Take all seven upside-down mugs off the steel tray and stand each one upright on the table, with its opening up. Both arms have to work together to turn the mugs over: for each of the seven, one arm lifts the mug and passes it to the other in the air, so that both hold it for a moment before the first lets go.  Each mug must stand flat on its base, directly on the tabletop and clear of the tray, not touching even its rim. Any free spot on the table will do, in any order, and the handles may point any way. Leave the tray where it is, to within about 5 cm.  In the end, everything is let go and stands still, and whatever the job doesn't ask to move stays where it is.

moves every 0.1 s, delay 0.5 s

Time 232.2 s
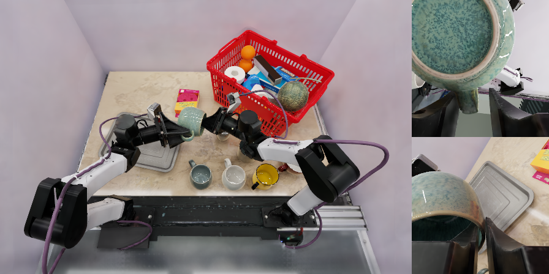C561 R499665358419508558546571554010 L488652337594507534503401512036

R498492503509489475492 L473508516495488499500
R497493501509488475492 L474507518495489499500
R497497500507487474492 L475506519495489499500
R497503499505487473492 L474505521495489499500
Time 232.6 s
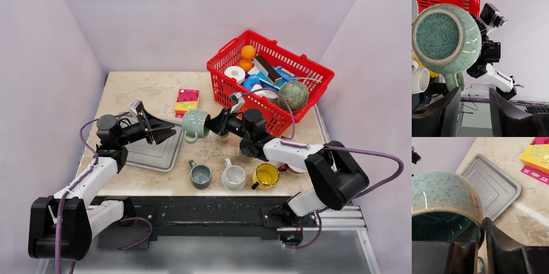C561 R503667356419517556553563557009 L476648340590505544501400508036

R496509498503487471492 L475504523496489498500
R498515498501487470492 L474502525497489499500
R500518497500488469492 L473499527498488499500
R502518496500488469492 L472495528500487499500
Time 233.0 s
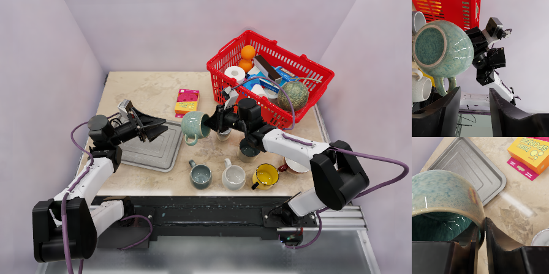C561 R503668359421533551561546564009 L468648345584505554501400508036

R503516496500488469492 L471495528500486500500
R504514495500488470492 L473497526500486500500
R505513495500488470492 L474497525500485500500
R507512495500488469492 L480498521500487500500
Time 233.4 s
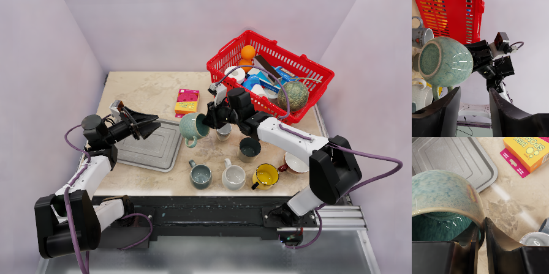C561 R501669360426551545563529572009 L460650350578507562499401512036

R508512494500487469492 L483498518500488500500
R509512493500487469492 L488497514500491500500
R512512492499487468492 L490497512500493500500
R514512491499487468492 L492497510500495499500
